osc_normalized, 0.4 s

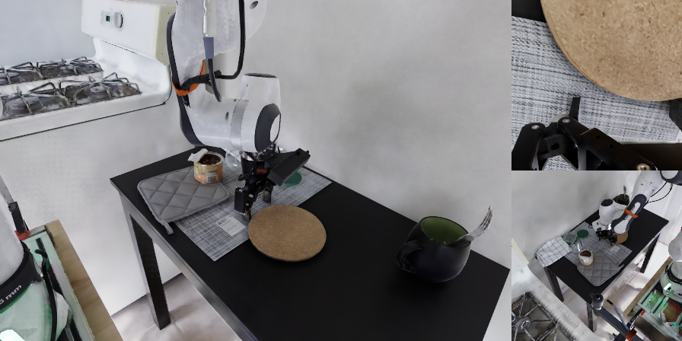R 503 6 3, 2 -2 -100, -97 -23 -2, 88. Camera 95 -427 499, 57 62 -53, 75 -66 3

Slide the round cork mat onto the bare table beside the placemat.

[0.051, -0.317, -0.028, -0.001, -0.007, -0.221, -1.00]
